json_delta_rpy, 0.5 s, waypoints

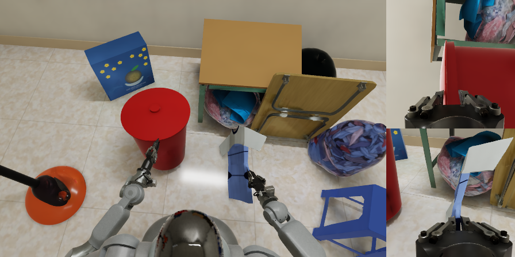R 434 -289 368, 78 23 -58, 27 -96 -2, 9. L 518 208 482, 97 -21 -13, -15 -4 -99, 27. Camera 55 3 1588, 45 2 -89, 8 -100 1

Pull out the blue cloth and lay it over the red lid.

{"right": {"position": {"x": 49.4, "y": 35.9, "z": 142.3}, "rotation": {"roll": 2.3, "pitch": -9.9, "yaw": 5.6}, "grip": 0.00}, "left": {"position": {"x": -42.8, "y": -12.3, "z": -26.2}, "rotation": {"roll": 1.4, "pitch": -4.9, "yaw": 0.0}, "grip": 0.00}}
